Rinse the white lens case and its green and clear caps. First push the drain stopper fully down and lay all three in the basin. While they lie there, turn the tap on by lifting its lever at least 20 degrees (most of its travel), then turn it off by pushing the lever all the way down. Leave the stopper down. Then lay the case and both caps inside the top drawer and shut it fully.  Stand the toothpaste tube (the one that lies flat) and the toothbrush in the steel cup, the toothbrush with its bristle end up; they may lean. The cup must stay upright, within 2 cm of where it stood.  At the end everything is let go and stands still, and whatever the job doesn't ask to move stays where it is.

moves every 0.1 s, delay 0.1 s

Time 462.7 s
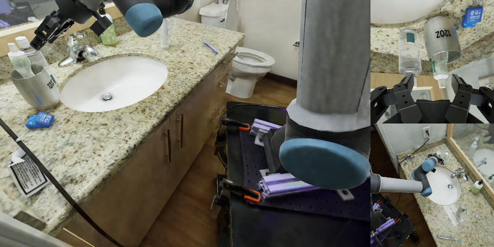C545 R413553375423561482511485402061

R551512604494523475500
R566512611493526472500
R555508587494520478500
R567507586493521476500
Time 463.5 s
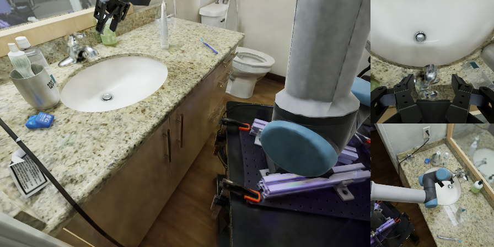C545 R441558419450587497468479408061

R596494555491519475500
R606490551489519474500
R610487544488519474500
R607484535488517476500
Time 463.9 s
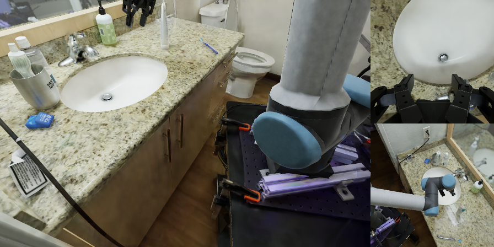C545 R464558433469595497450480416061

R596483525489515479500
R580483517491512483500
R559486511493509487500
R538490507496506492500
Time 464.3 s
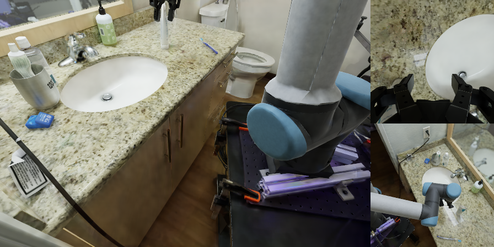C545 R488555439486598490436483425061

R521493505498503495500
R511495503499502497500
R505496503
R502497502
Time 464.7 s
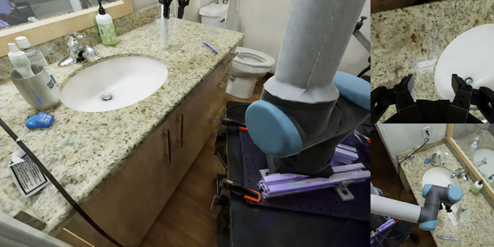C545 R495553440491599487433484428061

R500497502
R500498502
R500499502
hold
